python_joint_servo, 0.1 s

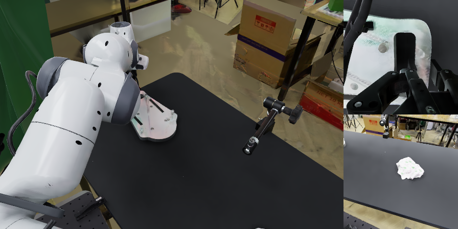R joints 39 64 21 -60 -23 123 55, 489 611 54, 2 1 -100, -8 100 1, 23. Camera 114 -258 817, 41 60 -68, 83 -56 0
arm.servo_j([0.678, 1.126, 0.371, -1.039, -0.398, 2.144, 0.961])
arm.gripper.move(0.023)

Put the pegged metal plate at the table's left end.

arm.servo_j([0.722, 1.237, 0.365, -0.883, -0.385, 2.075, 0.972])
arm.gripper.move(0.000)
